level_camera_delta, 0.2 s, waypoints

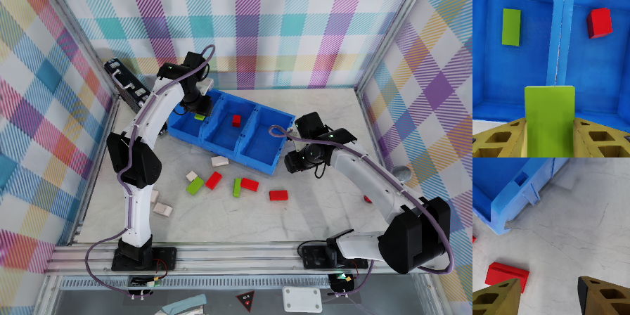R 194 711 386, -11 95 31, 94 -1 35, 44. L -132 667 575, 11 94 33, 95 0 -32, 31. Camera 852, -1 87 50, 100 1 0

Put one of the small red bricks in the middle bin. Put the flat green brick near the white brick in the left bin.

R499500500500500500501 L471512545499507498493
